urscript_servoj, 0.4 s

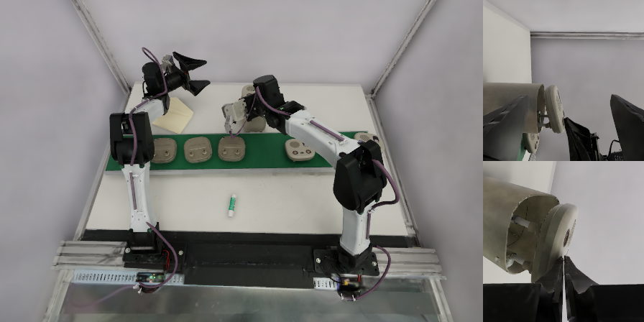R joints 36 114 97 -14 4 -87, 501 3 213, 73 44 -52, 45 27 85, 0. L joints 4 138 103 37 50 -94, 616 197 211, 69 -73 -1, 2 0 100, 88. Camera -124 11 844, 50 3 -87, 5 -100 -1
servoj([0.6349, 1.9935, 1.7009, -0.2521, 0.0662, -1.5238]) # right
rq_move(255) # right
servoj([0.0774, 2.4003, 1.8014, 0.6536, 0.8721, -1.6462]) # left
rq_move(1) # left

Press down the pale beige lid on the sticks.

servoj([0.6281, 2.0211, 1.6803, -0.2949, 0.0506, -1.5235]) # right
rq_move(0) # left
